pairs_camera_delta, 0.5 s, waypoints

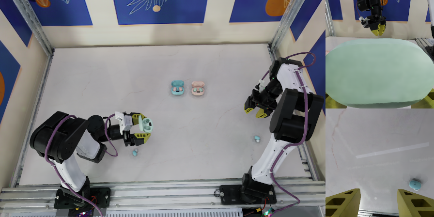R 366 20 996, -27 62 74, 92 38 2, 38. L -60 71 918, 98 -15 9, 18 84 -51, 58. Camera 959, -2 -51 -86

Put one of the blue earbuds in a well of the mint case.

R: position x=+35 y=+62 z=-10 rotation rx=-13.7 ry=+9.3 rz=+8.6 grip=-1 | L: position x=+0 y=+0 z=-1 rotation rx=-0.2 ry=+0.7 rz=+0.4 grip=-9
